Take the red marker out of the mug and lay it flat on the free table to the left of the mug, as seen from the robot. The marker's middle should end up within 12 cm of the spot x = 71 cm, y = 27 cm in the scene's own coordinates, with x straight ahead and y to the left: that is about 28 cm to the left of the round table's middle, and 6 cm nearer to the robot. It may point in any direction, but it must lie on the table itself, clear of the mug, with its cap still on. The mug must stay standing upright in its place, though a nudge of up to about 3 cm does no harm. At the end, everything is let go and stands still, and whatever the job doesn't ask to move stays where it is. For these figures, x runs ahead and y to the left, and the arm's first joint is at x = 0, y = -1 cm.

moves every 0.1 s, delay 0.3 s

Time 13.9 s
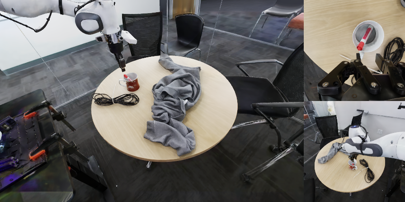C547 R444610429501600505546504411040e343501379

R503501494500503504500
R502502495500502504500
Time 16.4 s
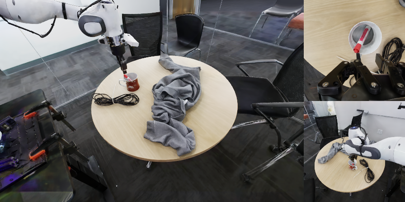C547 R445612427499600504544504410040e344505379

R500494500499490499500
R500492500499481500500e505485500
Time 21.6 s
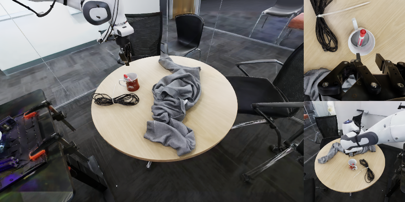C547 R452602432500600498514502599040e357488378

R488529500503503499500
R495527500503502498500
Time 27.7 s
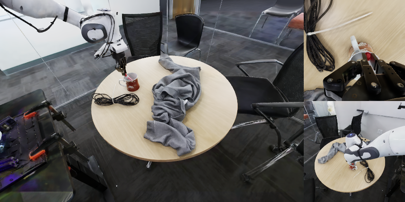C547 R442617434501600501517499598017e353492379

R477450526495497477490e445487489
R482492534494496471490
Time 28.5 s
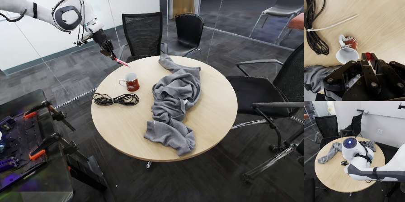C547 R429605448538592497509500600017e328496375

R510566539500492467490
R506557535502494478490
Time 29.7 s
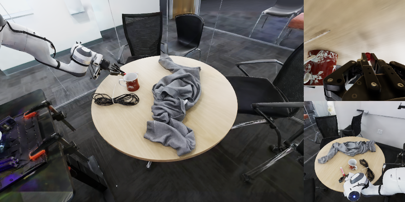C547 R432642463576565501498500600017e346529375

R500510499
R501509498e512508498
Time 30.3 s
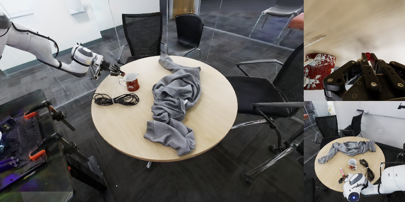C547 R432644464576565501498500600017e349530375

R500503500
R500504499
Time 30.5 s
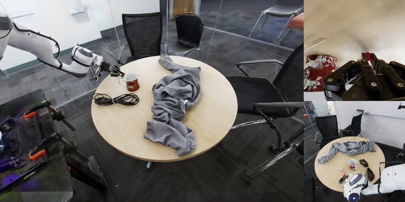C547 R432644463576565500499500600017e350530375

R500503499
R500502499
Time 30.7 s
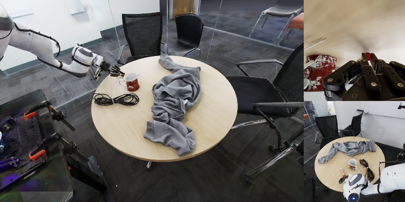C547 R432644464576564500500500600017e350530375

hold
hold
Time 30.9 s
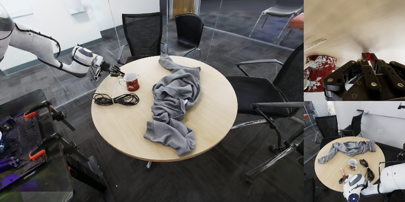C547 R432645463577564500499500600017e351531375

hold
R501499500500500500519
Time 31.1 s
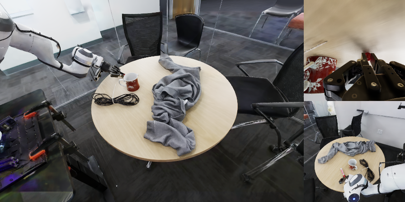C547 R432645463577564500499500600017e351531375

R501499500500500500519
R501499500500500500528
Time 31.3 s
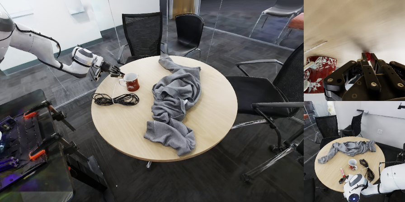C547 R432645463577564500499500600017e351531375

R501499501500500500520
R499496501500500500516e505491503
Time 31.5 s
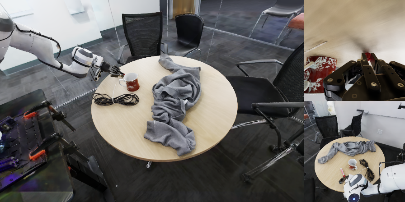C547 R432645463577564500499500600025e351531375

R498492501500500500508e504486505
R494483500500501501505
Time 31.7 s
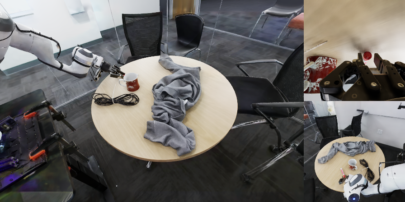C547 R432645463577564500499500600042e351531375

R489473499
R482459496
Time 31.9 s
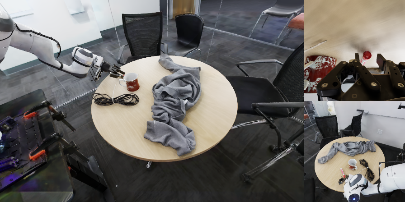C547 R432645464578563502498500600050e351531375

R475451493
R471450490498501502500
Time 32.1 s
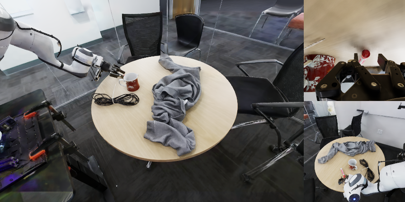C547 R433642465578563502498499600050e351528376

R470452487498501502500e469435506
R475464484498501503500e476444504
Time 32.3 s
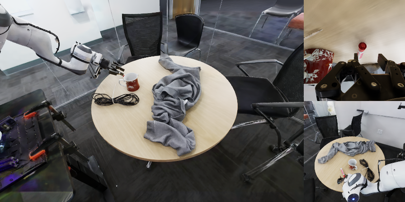C547 R431636467578562502499499600050e349523377

R480474482498501503500
R486485482498502504500
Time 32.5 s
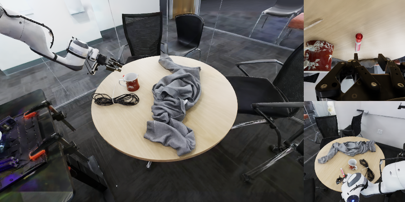C547 R428628468579562502498499600050e345517378

R490493484498501503500
R491498486499501503500
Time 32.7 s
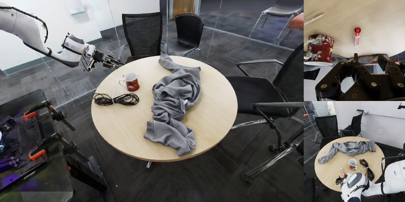C547 R426624468579562502498499600050e343511378

R492500488
R492500490
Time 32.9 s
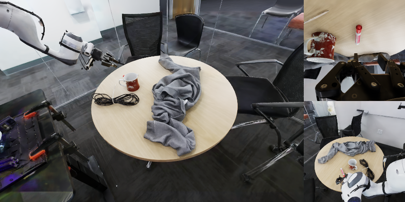C547 R425622466578562501499500600050e342509379

R492499492
R493499493
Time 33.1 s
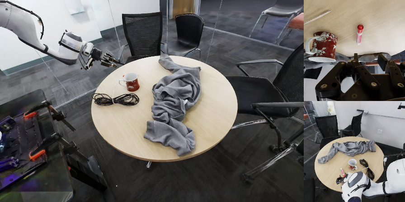C547 R425622466578562500499500600050e341508379

R496499494
R499500495
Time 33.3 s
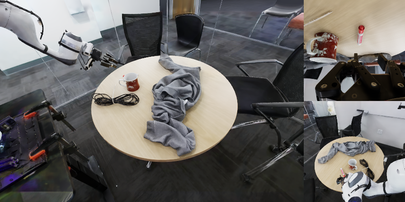C547 R424622465578563500499500600050e341507379

R502501496
R502501498
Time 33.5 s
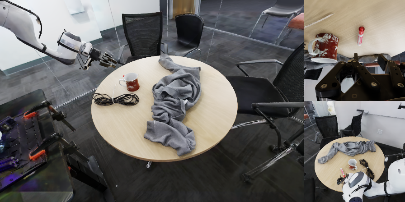C547 R422622464577564500499500600050e340506379

R502501500
R501501502
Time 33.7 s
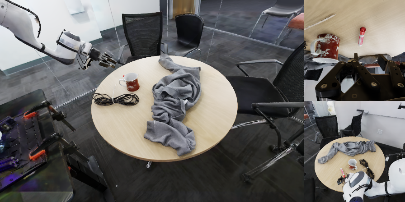C547 R422622463577564500500500600050e340505379

R501500503
R501500503
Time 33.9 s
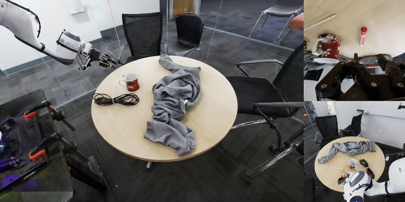C547 R423622463577564500500500600050e340504379

R501500503
R501500503
R501500503
R501500503
R501501502
R502501501
R502501500
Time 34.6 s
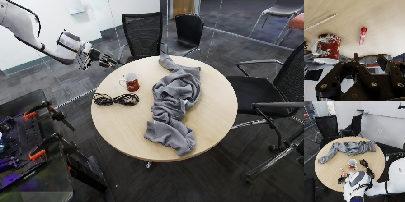C547 R422622463577564500500500600050e340504379

R502501500
R502501500
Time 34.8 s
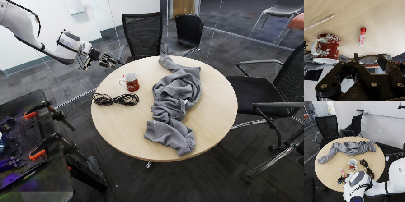C547 R422622464577564500499500600050e340504379

R501501500
hold
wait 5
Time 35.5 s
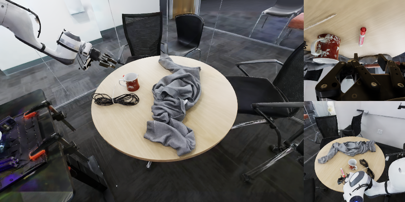C547 R423622464577564500499500600050e340505379

hold
hold
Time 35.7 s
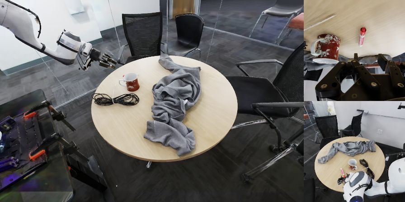C547 R423622464577564500499500600050e340505379

hold
hold
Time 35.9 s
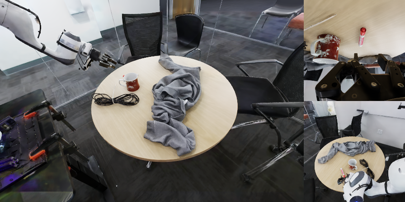C547 R423622464577564500499500600050e340505379

hold
hold
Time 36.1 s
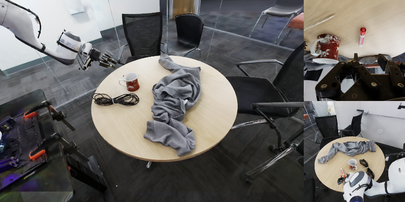C547 R423622464577564500499500600050e340505379

hold
hold
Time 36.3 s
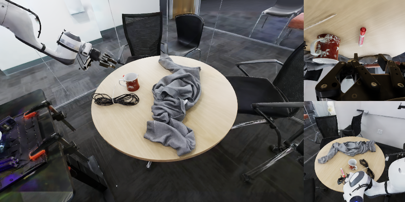C547 R423622464577564500499500600050e340505379

hold
hold
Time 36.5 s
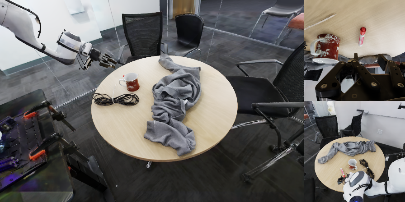C547 R423622464577564500499500600050e340505379

hold
hold
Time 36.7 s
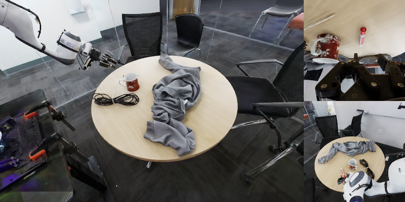C547 R423622464577564500499500600050e340505379

done
